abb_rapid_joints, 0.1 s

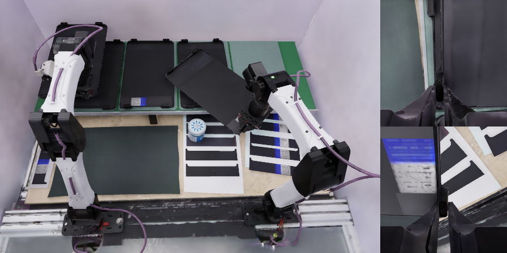R joints 15 86 83 -78 4 61, 256 -217 178, 14 -4 -99, -72 -69 -8, 10. L joints -2 116 121 -89 -27 -90, 407 334 189, 10 45 -89, 99 -3 10, 10. Camera -180 19 963, 49 -6 -87, -6 -100 3
T_ROB_R: MoveAbsJ [14.7,86.0,82.7,-78.5,4.1,60.8], vmax, fine, tool0;
T_ROB_R: g_MoveTo 9.8;
T_ROB_L: MoveAbsJ [-2.5,116.4,121.2,-88.6,-27.0,-90.4], vmax, fine, tool0;
T_ROB_L: g_MoveTo 9.7;

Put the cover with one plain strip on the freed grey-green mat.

T_ROB_R: MoveAbsJ [8.7,93.8,92.7,-80.9,7.0,78.4], vmax, fine, tool0;
T_ROB_R: g_MoveTo 0.0;
T_ROB_L: g_MoveTo 0.0;
